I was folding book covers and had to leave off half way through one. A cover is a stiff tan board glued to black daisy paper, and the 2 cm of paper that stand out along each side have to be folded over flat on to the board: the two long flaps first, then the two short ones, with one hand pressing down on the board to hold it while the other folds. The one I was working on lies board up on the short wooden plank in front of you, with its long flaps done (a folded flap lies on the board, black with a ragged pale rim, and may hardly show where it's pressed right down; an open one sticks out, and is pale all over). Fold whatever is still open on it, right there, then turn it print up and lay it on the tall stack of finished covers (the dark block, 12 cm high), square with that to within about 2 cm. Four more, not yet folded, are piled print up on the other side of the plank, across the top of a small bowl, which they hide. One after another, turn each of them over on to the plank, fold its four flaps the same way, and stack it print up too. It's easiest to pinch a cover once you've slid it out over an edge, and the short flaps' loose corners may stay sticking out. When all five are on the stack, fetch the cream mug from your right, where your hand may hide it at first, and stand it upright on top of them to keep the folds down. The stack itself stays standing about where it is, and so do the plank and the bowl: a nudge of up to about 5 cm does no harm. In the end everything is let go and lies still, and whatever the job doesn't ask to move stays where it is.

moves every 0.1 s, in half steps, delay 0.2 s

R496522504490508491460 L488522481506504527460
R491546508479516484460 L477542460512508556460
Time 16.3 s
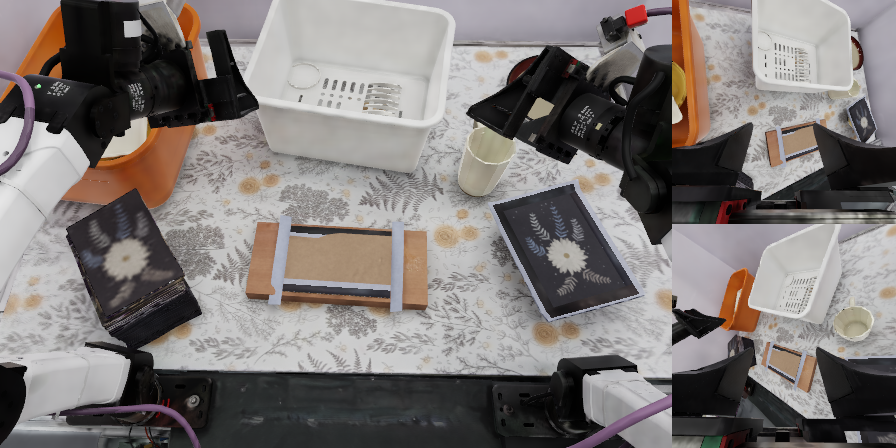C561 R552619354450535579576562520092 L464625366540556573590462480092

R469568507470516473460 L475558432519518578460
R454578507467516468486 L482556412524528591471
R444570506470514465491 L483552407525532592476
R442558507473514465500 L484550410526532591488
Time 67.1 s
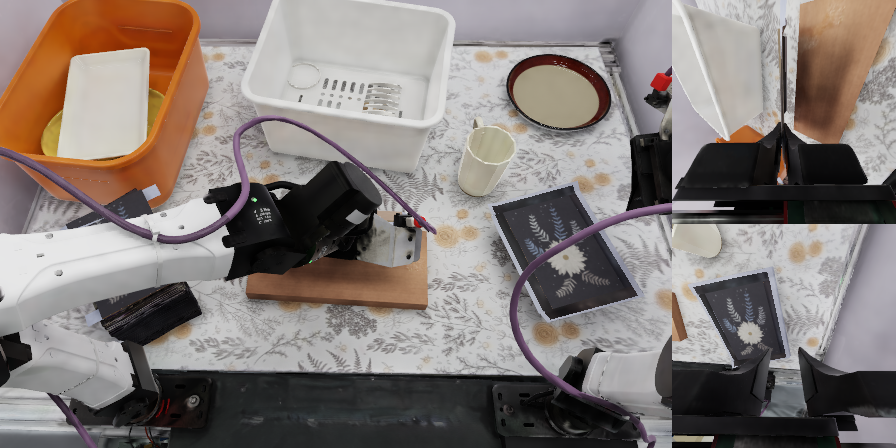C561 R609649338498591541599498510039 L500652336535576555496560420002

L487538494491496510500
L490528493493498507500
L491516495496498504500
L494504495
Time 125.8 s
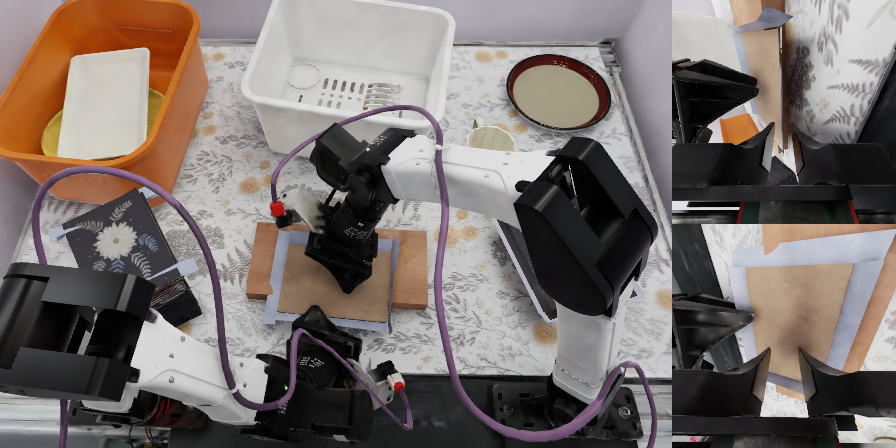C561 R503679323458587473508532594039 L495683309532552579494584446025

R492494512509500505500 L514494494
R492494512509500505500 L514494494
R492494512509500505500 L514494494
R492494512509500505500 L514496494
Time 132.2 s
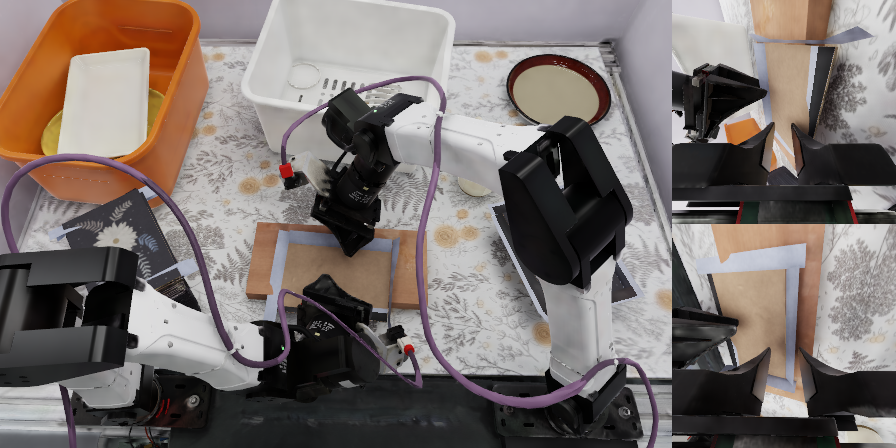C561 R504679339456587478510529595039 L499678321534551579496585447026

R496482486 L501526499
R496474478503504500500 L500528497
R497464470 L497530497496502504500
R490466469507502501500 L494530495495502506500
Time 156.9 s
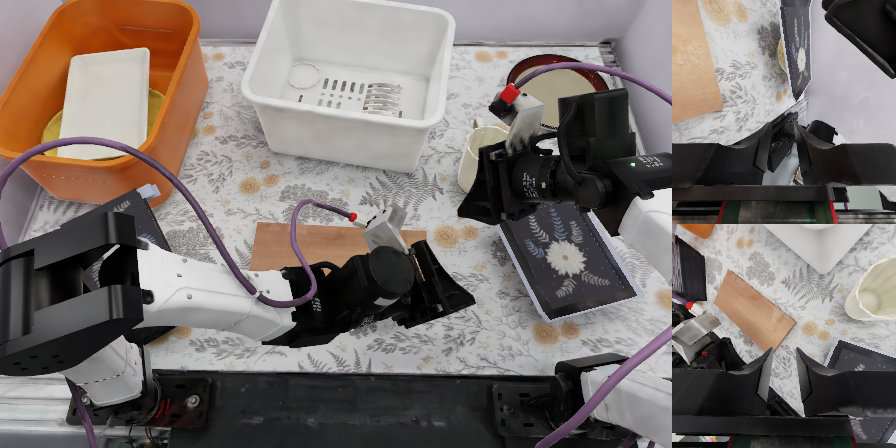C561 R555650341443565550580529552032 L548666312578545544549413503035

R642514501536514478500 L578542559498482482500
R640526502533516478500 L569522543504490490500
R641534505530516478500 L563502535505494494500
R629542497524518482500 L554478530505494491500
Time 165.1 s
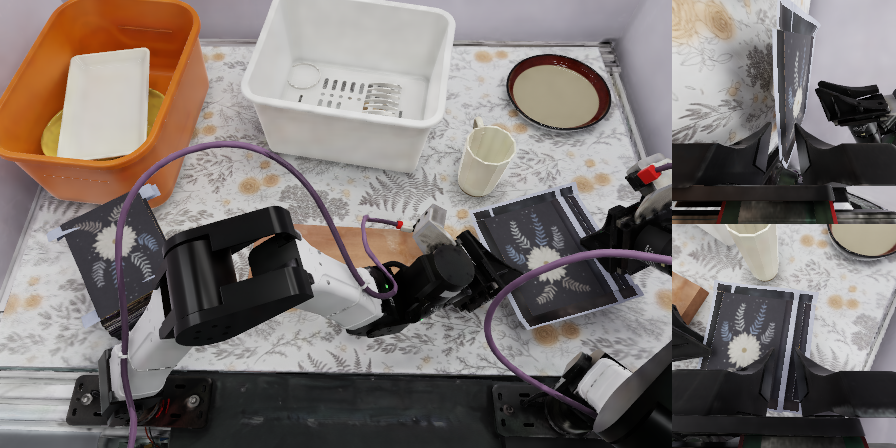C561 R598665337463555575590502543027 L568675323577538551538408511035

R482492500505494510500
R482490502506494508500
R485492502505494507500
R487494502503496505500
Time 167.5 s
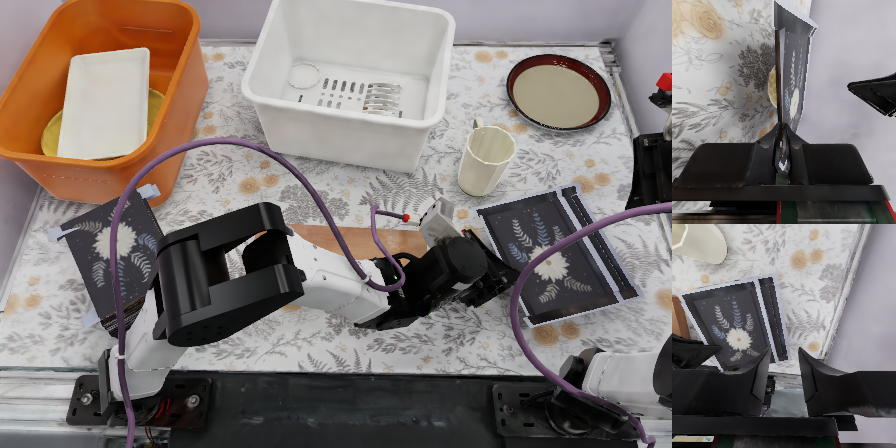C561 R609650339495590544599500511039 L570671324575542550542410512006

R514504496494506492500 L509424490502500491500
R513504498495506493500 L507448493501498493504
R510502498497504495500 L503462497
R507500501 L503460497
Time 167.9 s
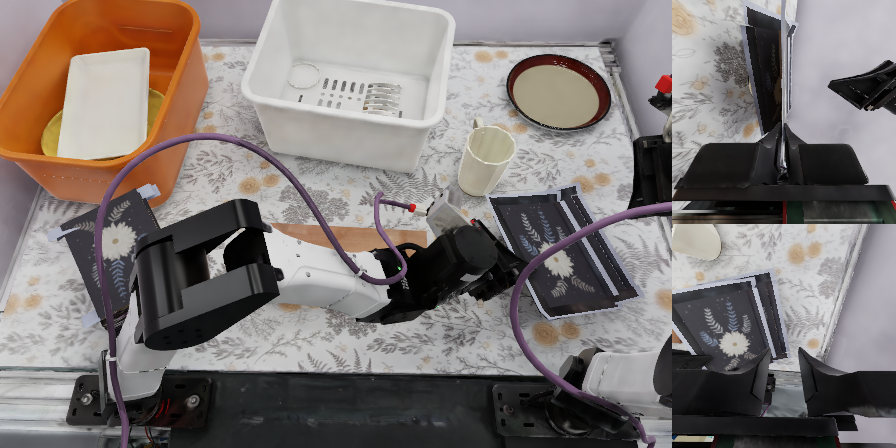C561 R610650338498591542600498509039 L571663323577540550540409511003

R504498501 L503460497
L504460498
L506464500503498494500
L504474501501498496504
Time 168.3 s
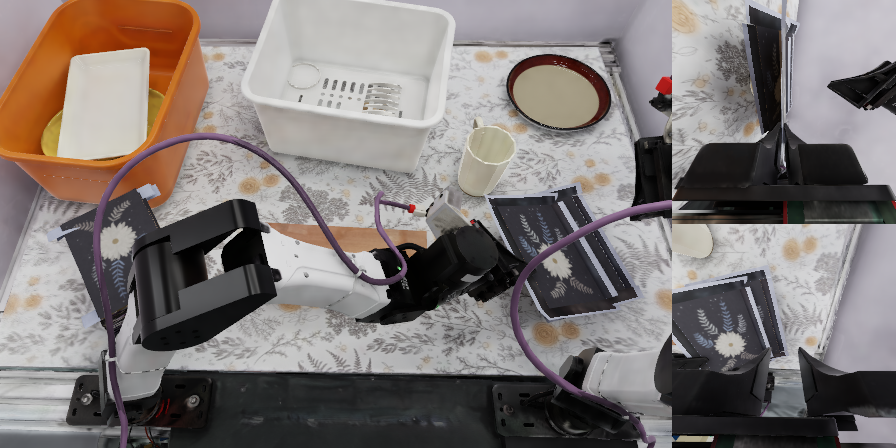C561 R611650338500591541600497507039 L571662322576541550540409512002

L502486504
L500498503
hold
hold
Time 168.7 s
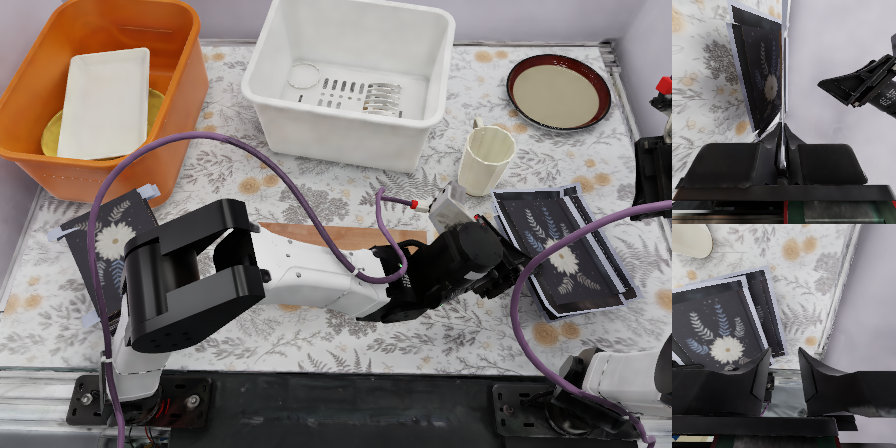C561 R611650338500591541600497507039 L572659322577539551539409512002

hold
L466496496514520518500
L430494488525540538500
L390468488540554552500
L361452494549562560500
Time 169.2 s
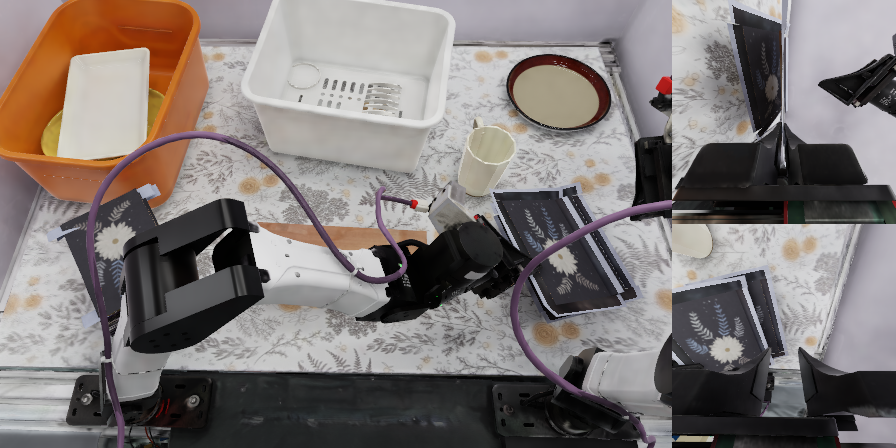C561 R611650338500591541600497507039 L570657321578540548543410507002

L353446503560564565500
L353456505569566573500
L354488507577566585500
L356502514582566592500
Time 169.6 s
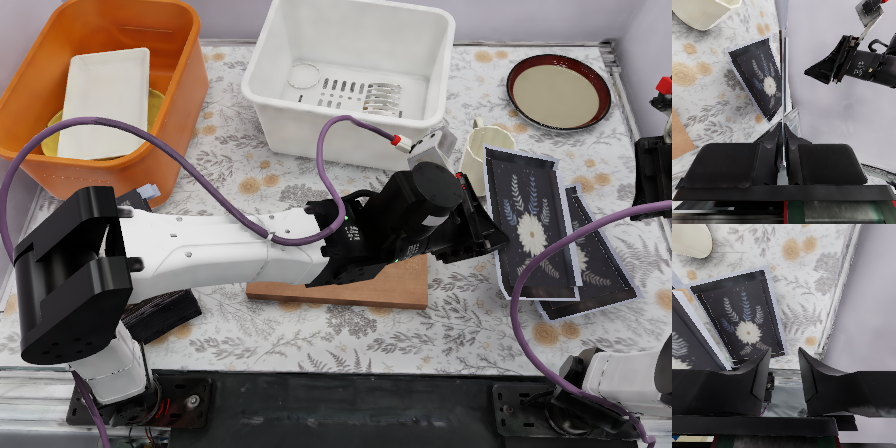C561 R611650338500591541600497507039 L551637325579543544557423472002

L360512525588564600500
L357516534592562607500
L365526535593564612500
L370534534592566617500
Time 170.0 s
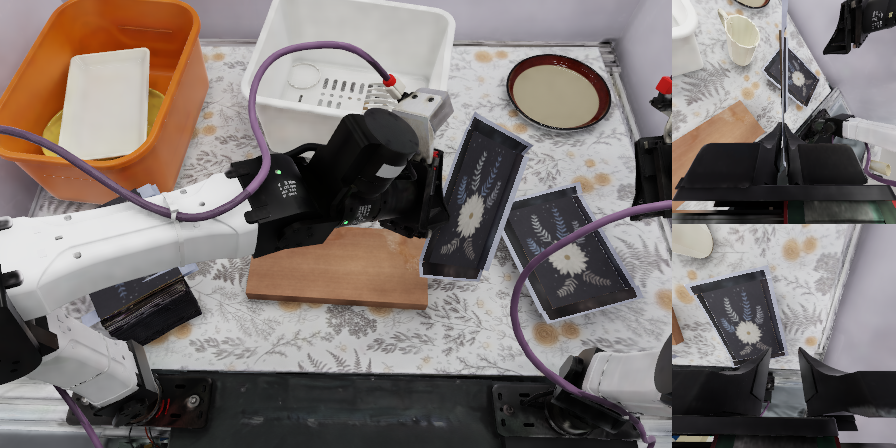C561 R611650338500591541600497507039 L532631328572554544566468432002

L370552534585568621500
L370564531577570627500
L374578533562568623500
L377592532551564620500
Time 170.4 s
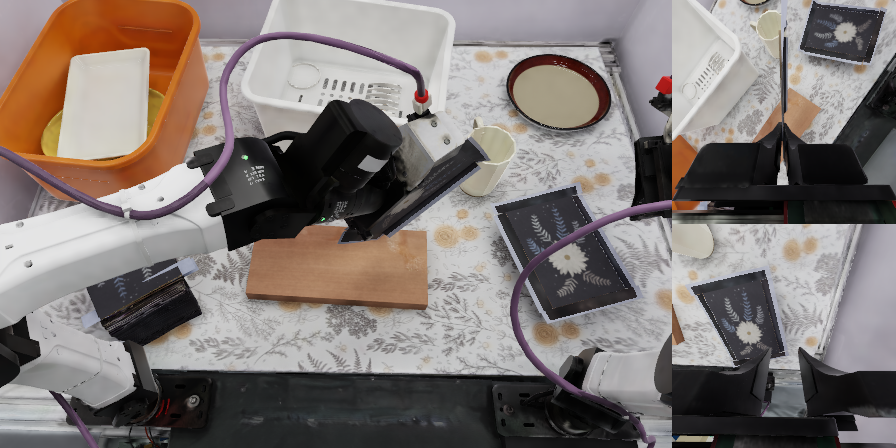C561 R611650338500591541600497507039 L515632333555566552544530415002

L404608527532548593500
L432608522519534568500
L462598512506518538500
L486584509502506515500
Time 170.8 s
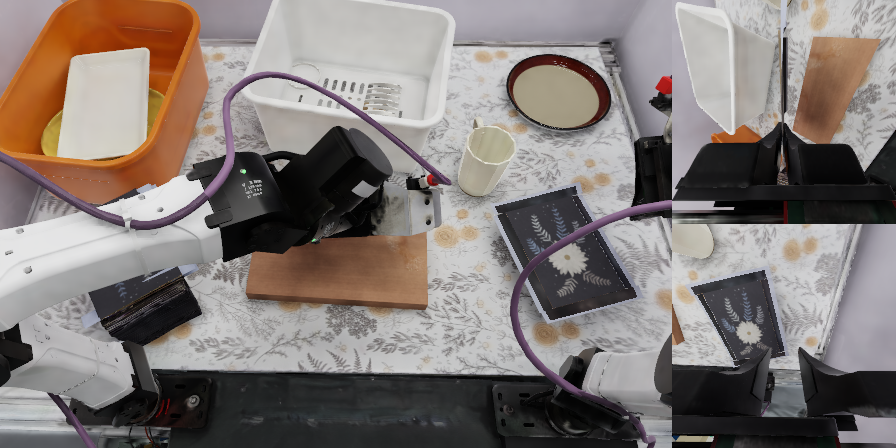C561 R611650338500591541600497507039 L502643335536575555503558418002

L492576500499502510500
L487574496495500512500
L486562495495500512500
L487550496495500512500
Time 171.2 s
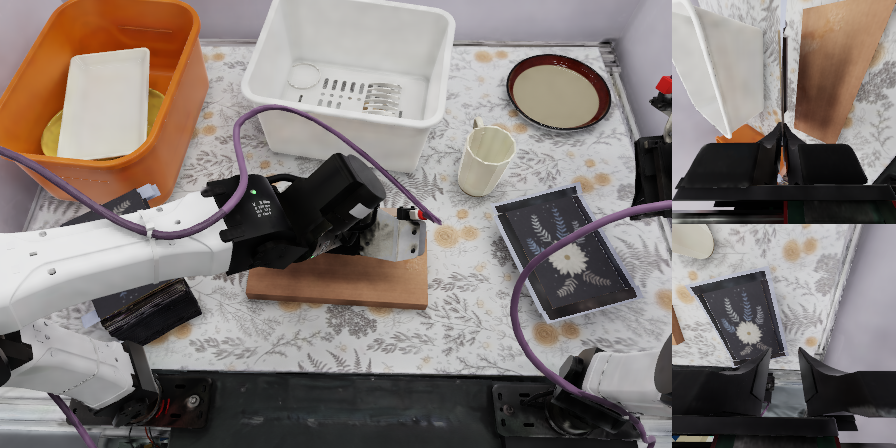C561 R611650338500591541600497507039 L500650336534576555498559419002

L489544498496500510500
L489542498496500510500
L487542499495500512500
L486542498495500512500
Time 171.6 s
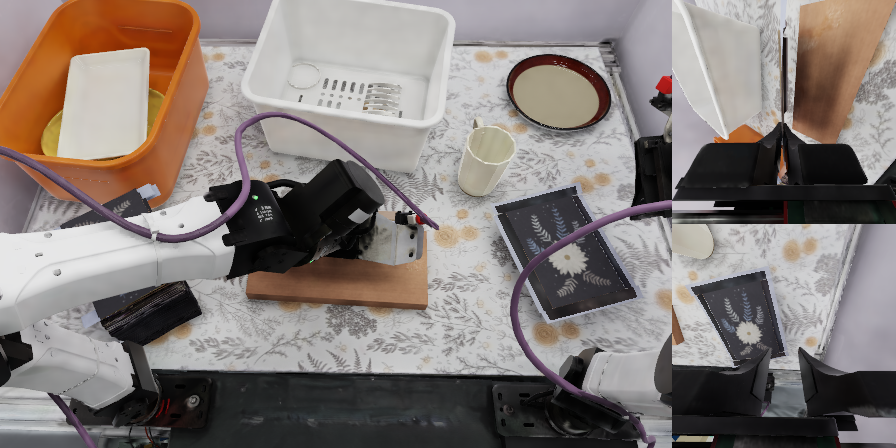C561 R611650338500591541600497507039 L500651336534576555498559419002

L486538498495500512500
L491528498496502510500
L496514499
hold
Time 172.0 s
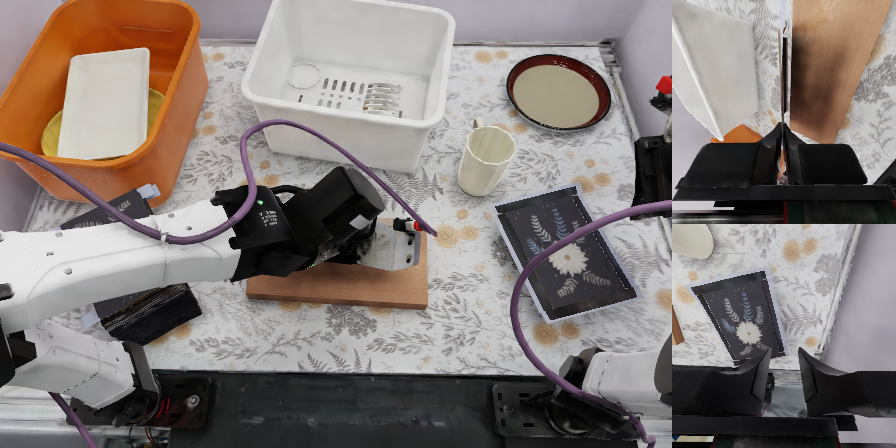C561 R611650338500591541600497507039 L499656335531579553495557418002

hold
hold
R461508495493486507500 L490496491500496500500
R424514489488472513500 L480494480499492501500
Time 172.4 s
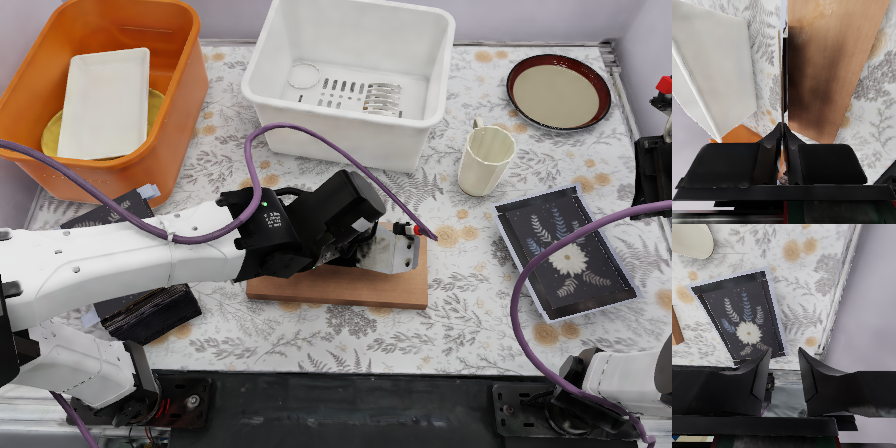C561 R611650338500591541600497507039 L499657335530579553494557418002

R379520486481454518500 L481498464496492502500
R349524480474442523500 L482502451494492500500
R333522477473436521500 L488508444494494497500
R327520477473436521500 L490514443493494496500
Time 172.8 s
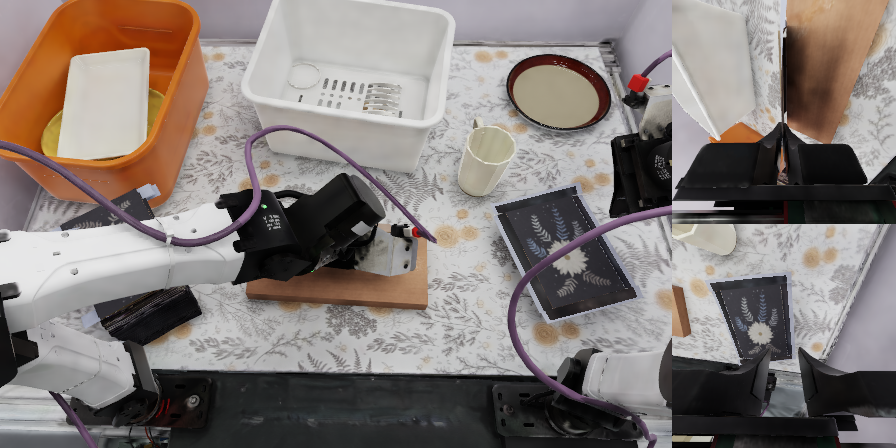C561 R598651340489592538597501526039 L497657333529579554494557418002

R327520477473436521500 L495510458505492491500
R329518478474436520500 L503502476516488488500
R329520478476436518500 L505494480544482481500
R327522477477434517500 L507488477567478474500
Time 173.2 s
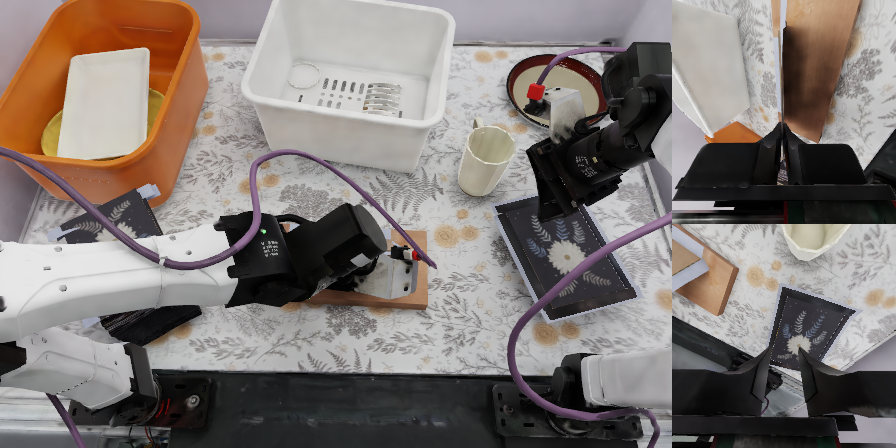C561 R571653340470593522580512559039 L497659326529578555496559419002

R326522476481434515500 L499524451569492486500
R326522476484432515500 L492554437561504498500
R326522476488434516500 L492538461541500499500
R326522476491434516500 L493520483524496497500
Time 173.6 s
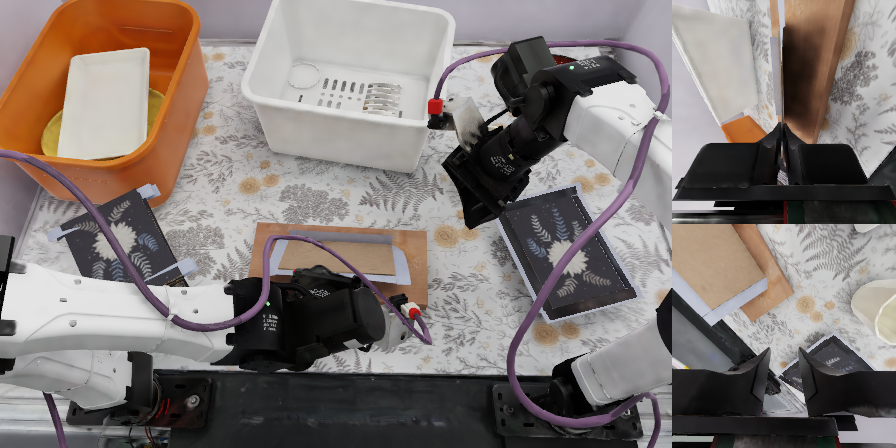C561 R544655338459591501552522582039 L497665318532559574494579439002

R330522477492438515500 L497502500508494494500
R334522475495442514500 L499498501503496494500
R364528478498456511500 L496498502
R394534478498468509500 L494498500
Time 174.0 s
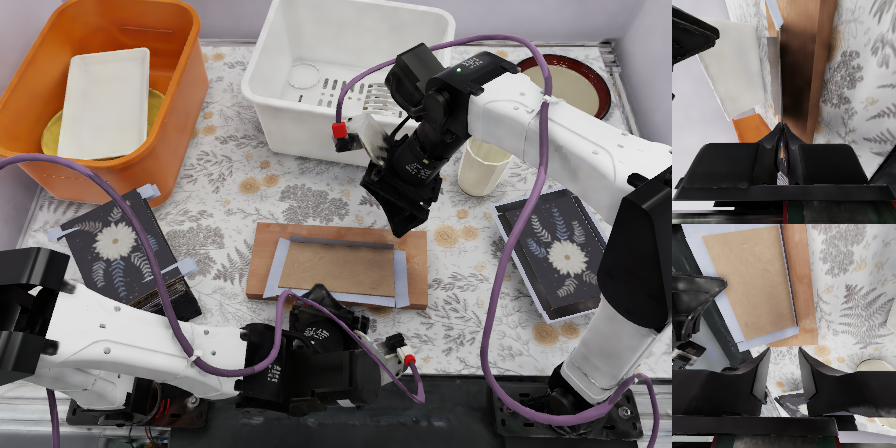C561 R516658337455588485520526594039 L497668315533552579494584447003

R445544475496482502500 L493500502
R476550473493492496500 L493500502
R496542478493496496500 L494500500
R506536478490498493500
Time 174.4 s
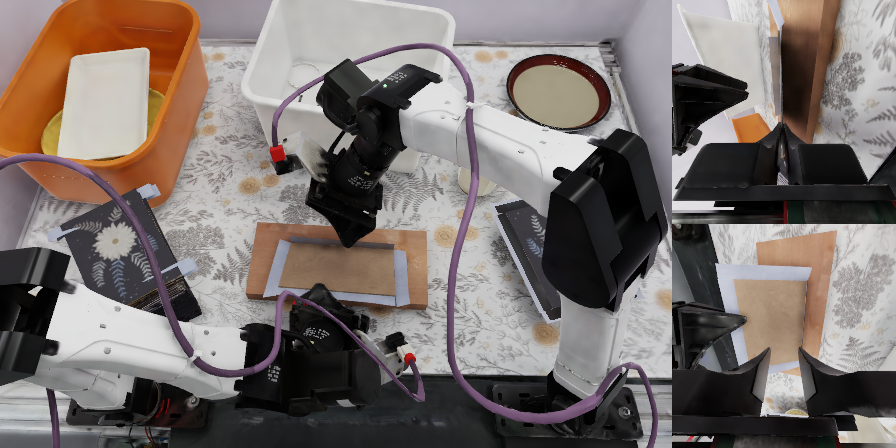C561 R502662335454587481507525597039 L497668315532551580496585447002

R509532478490500493500
R507526480490500493500
R509528478490500493500
R510528477488500492500
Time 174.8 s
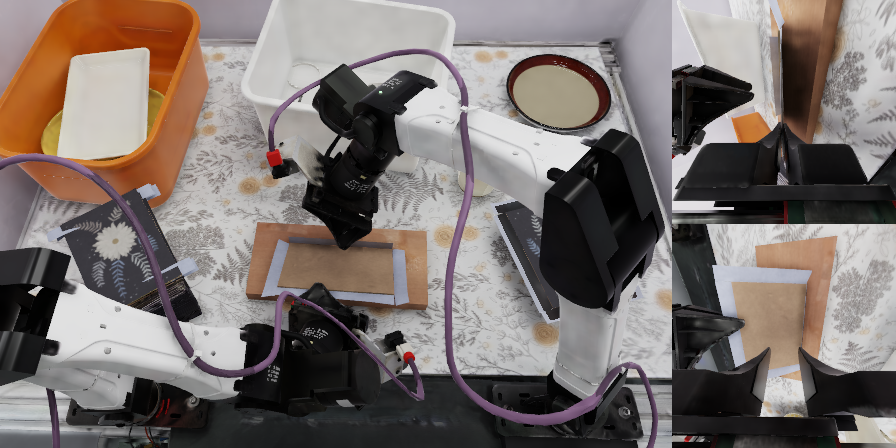C561 R502663335453586481506524597039 L497668315532551580496585448002

R509524478490500493500
R506516484491500495500
R504508490494500497500
R503502494
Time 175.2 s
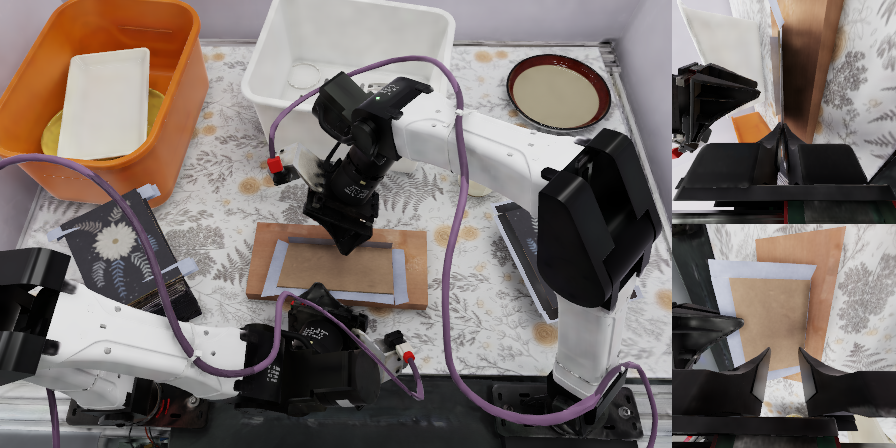C561 R503666333456587478506527596039 L497668316532551580497585448002

R504500496
R503500497
R503500497
hold
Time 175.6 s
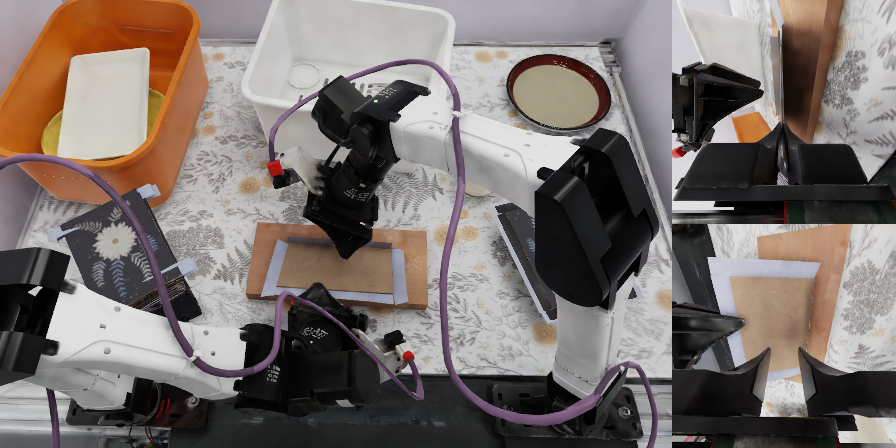C561 R503667332456587477506528596039 L496668316532551580496585448002

hold
L500504500499500499524
L500506500499498499524
L504514493498498493520
L509522487499496489500
R491506498506502503500 L513540482499498489500
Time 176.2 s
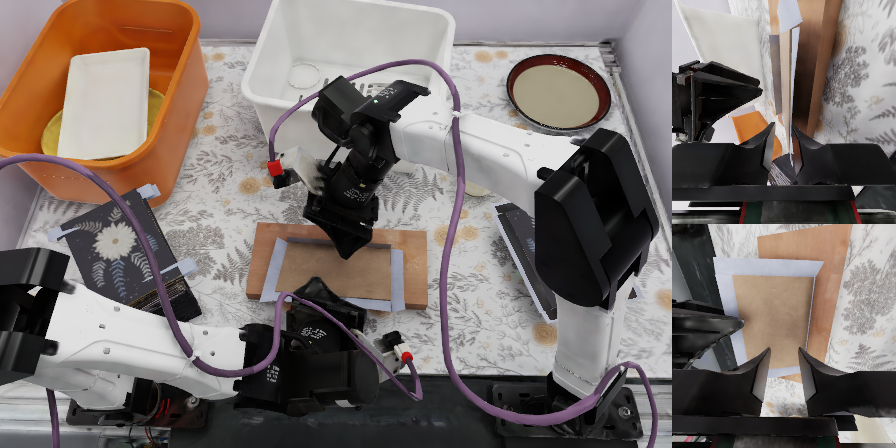C561 R503667332456587477506528596039 L496668316531551580496585448025

R484514494510504507500 L517550481499498489500
R486528482510504507500 L515552486501498487500
R483526483512502508500 L512548489501498487500
R483514492513500509500 L509540490502496489500
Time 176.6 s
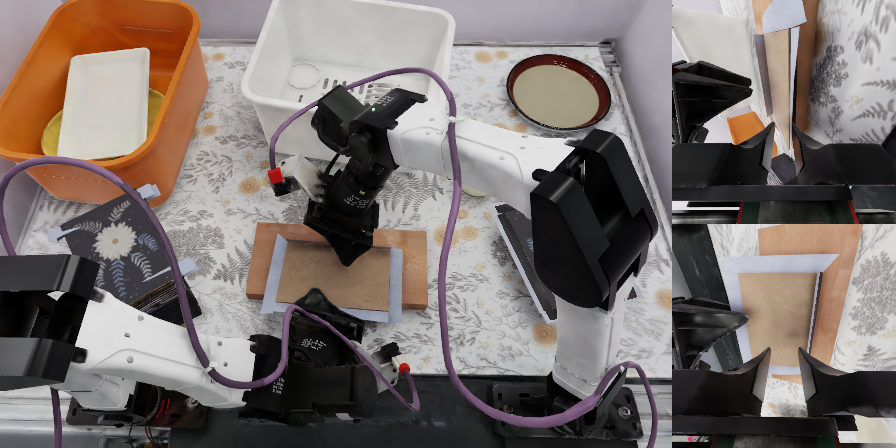C561 R503672328458587474508532595039 L495676313530553579494584446025

R483508501515500511500 L509532487504496490500
R486506509513500509500 L508518488504496493500
R491508510510500507500 L505506491504496493500
R489498515510500507500 L508496488502498491500
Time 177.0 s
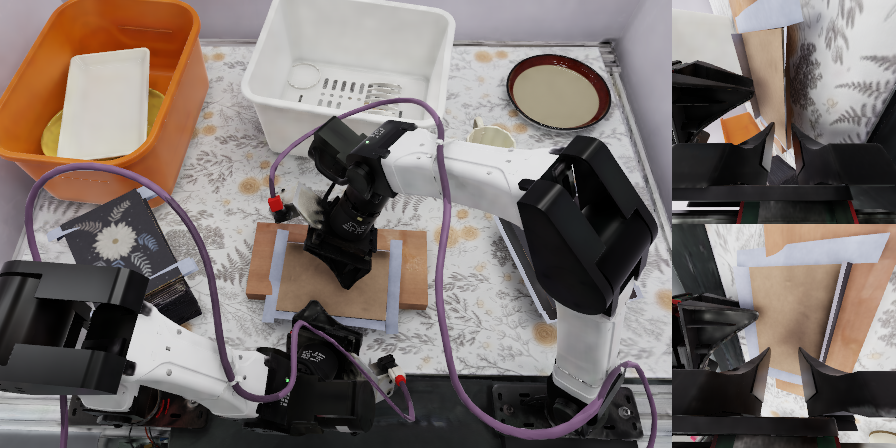C561 R503678323459587473507533594039 L494683311530554579492584446025

R491496513510500507500 L512492484504500493500
R494496513509500505500 L512492487504500493500
R495496512509500505500 L512490492504498493500
R495494512509500505500 L513490501504496493500
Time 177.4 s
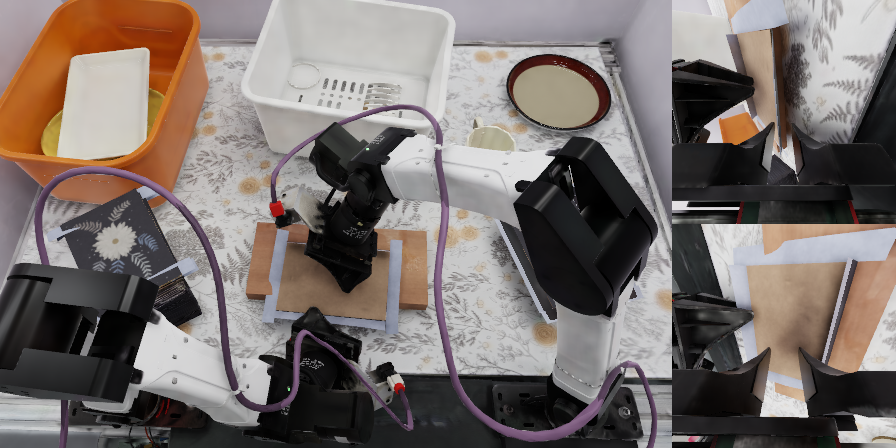C561 R503679323458587474507532594039 L494683308531554578492584446025

R495494512509500505500 L513490501504496493500
R495494512509500505500 L516490501504498493500
R495494512507500504500 L517488502505498491500
R495494512507500504500 L518490500504498493500
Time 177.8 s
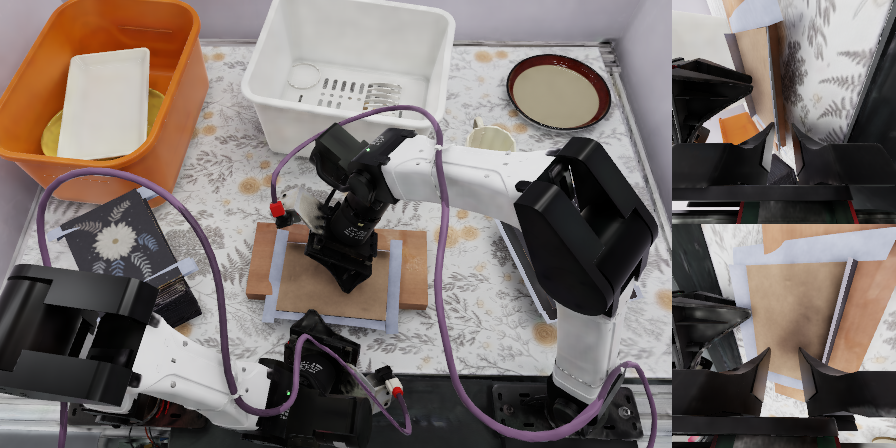C561 R503679323458587474507532595039 L494683308530554579493584446025

R495494512507500504500 L517492499502498491500
R493494510506502503500 L515494498501500493500
R495494512506502503500 L507498498
R498494509
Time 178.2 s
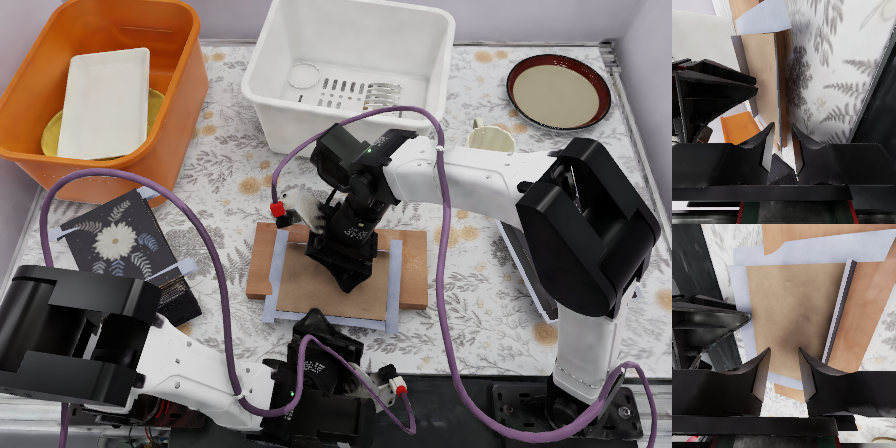C561 R503679324457587475506531595039 L495682308531551580495585447025

R500494503
R503496500
R503494500
R501494499
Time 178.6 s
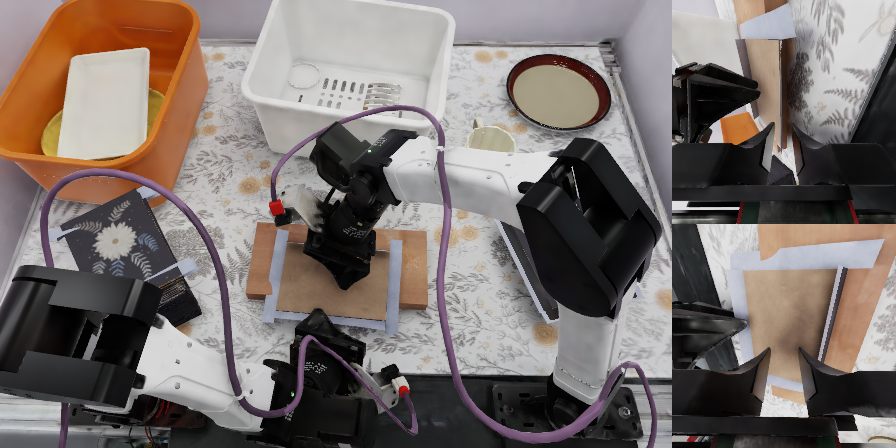C561 R502679325456587477506529596039 L496682308532551580497585447025

R501496499 L497502500
hold
L497502500
L497502500
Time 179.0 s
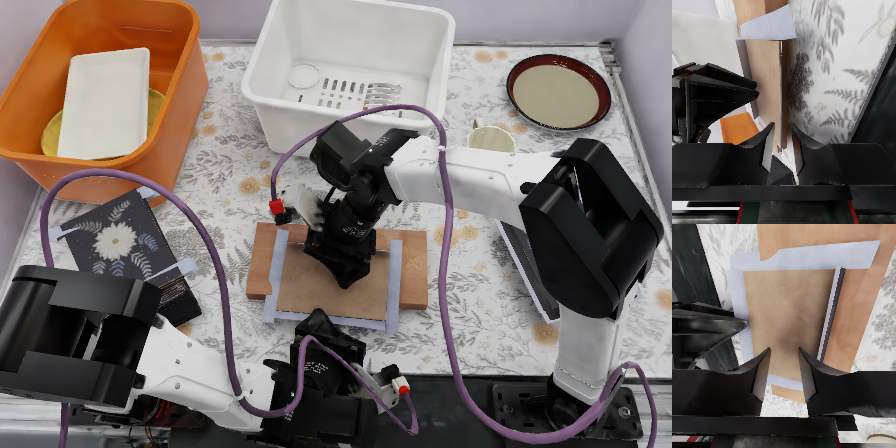C561 R502679325456587477507528596039 L496682308532551580497585447025

hold
R500510500 L494486500499500504500
R496520502 L493472499500500506500
R497526503 L500462503500502506500
R499530501 L512454505499504501500
R500532500 L521466516497506497500
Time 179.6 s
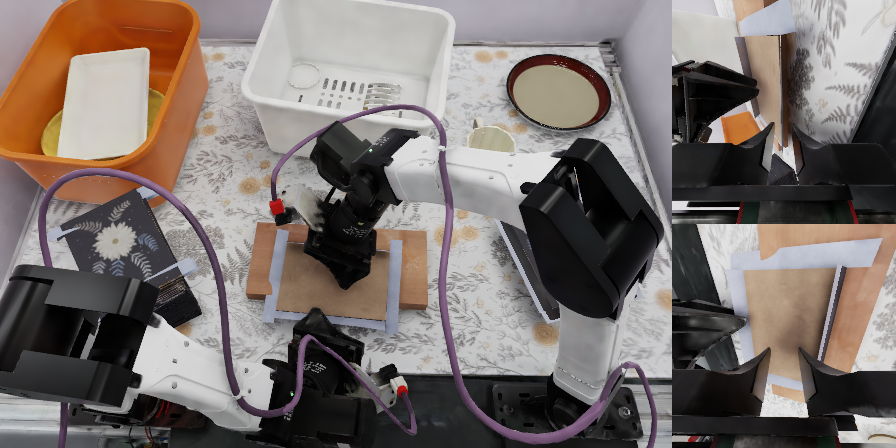C561 R502679325456587477507529596039 L495680308530551580495585448025

R503532497 L517480526496506496500
R501530499 L513494536496504496500
R503530497 L514498542498502493500
R503526497 L506514535498500496500
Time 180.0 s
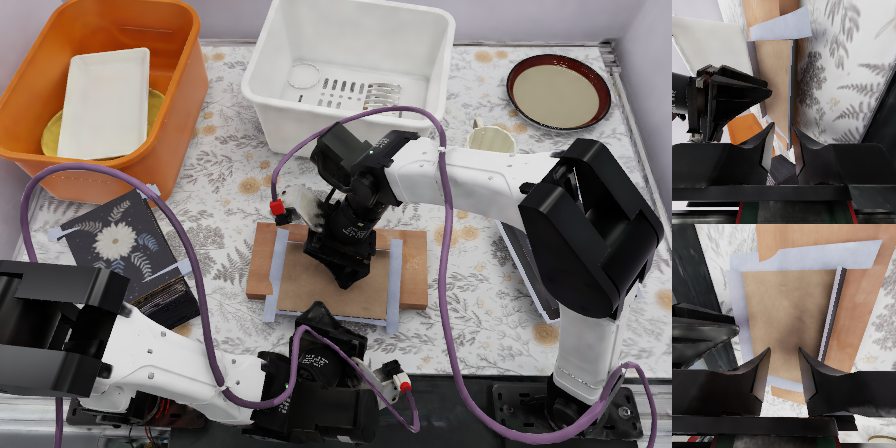C561 R502679325455587478507528596039 L497677311532551579494585448026

R504520496 L503526527
R508516491494500495500 L496536513495502503500
R511512488493500493500 L488542505493502510500
R513474485492502491500 L496508502493502507500
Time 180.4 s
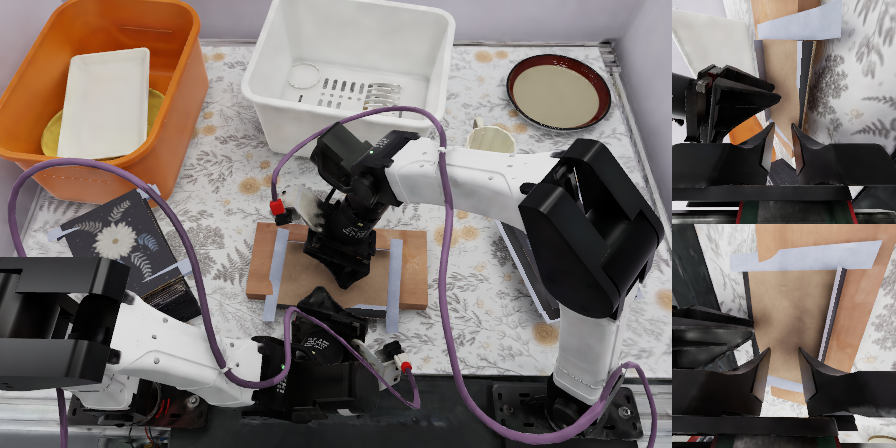C561 R502679325455587478507528596039 L497678316532550581495586449026

R512436484494504492500 L501482499492504506500
R511424521494502495500 L516472509490504499500
R506424559497498503500 L532462521491506489500
R501462595503498508500 L531480531494504489500
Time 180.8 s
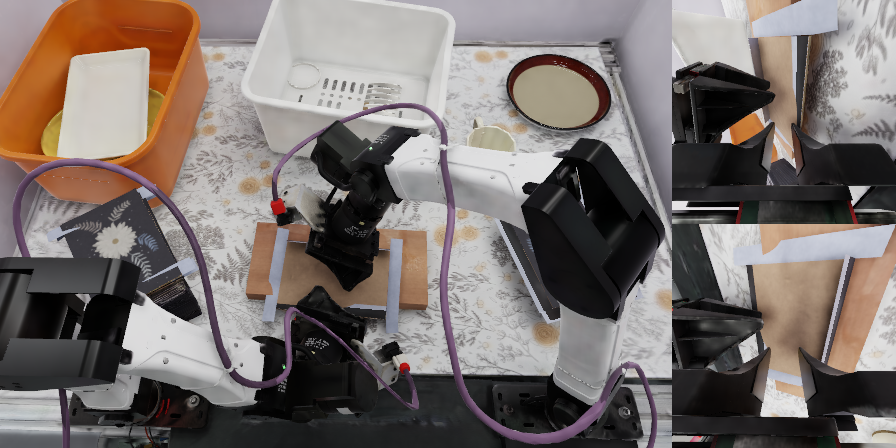C561 R504674324459588476509531595039 L496677316531550581493586449026

R508512609503498505500 L520504531495502493500
R508566575497500500500 L517514520496502496500
R499586540 L513522509496500496500
R497574506493496499500 L506522503
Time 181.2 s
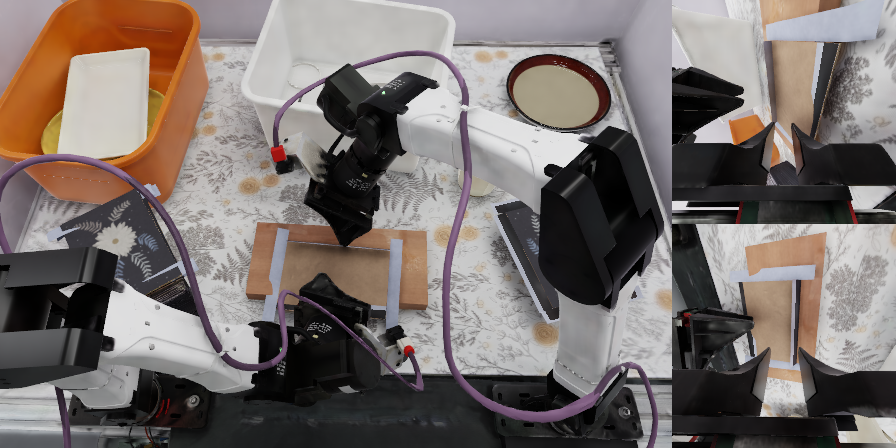C561 R503668340454587483511525596039 L498675321532549581496586449026

R498564493494496500500 L503520500494502500500
R500554492494496500500 L501514499
R497544495494496500500 L500514500
R493532499 L500514500
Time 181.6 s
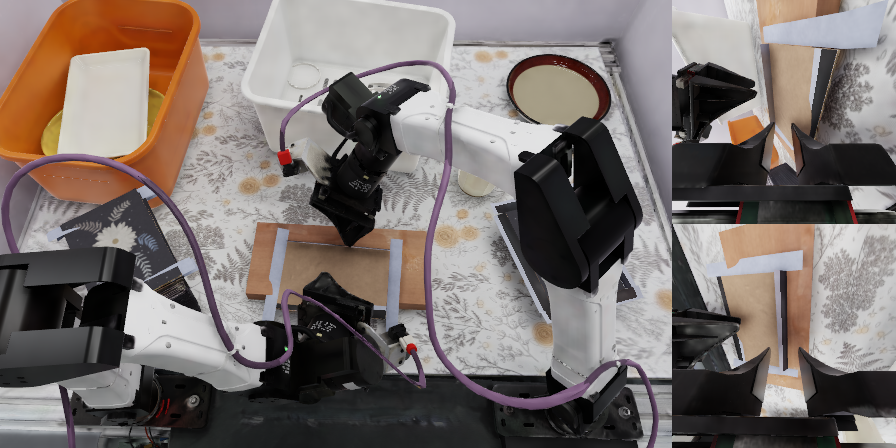C561 R505674340456588481512527596039 L499677321531550581496586449026

R492530500 L500514500
R493530499 L500514500
R493530499 L500512500
R494528497 L500512500
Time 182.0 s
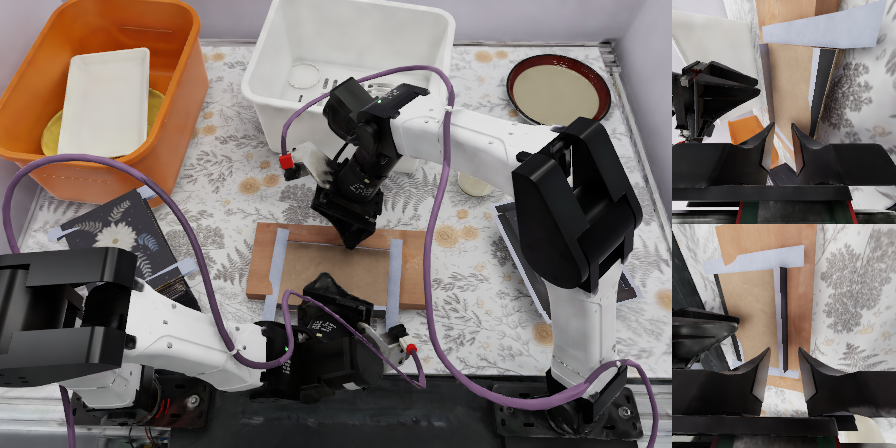C561 R505675340455587481512527596039 L499677321531550581496586449026

R496520496 L497508500
R498508496 L500504500
R498500496
R500498497
